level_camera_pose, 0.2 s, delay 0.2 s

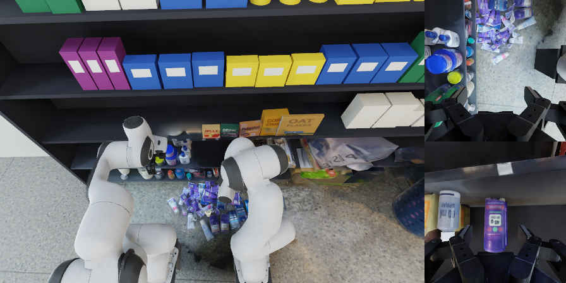R 128 1172 662, 22 35 91, -97 0 23, 68. L -275 931 497, 2 100 2, 4 2 -100, 85. Camera 1250, 0 83 56, 100 0 0
R532793416522535591403500523068 L431733374502600502504502400085

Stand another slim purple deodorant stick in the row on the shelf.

R530792403523539589403502524068
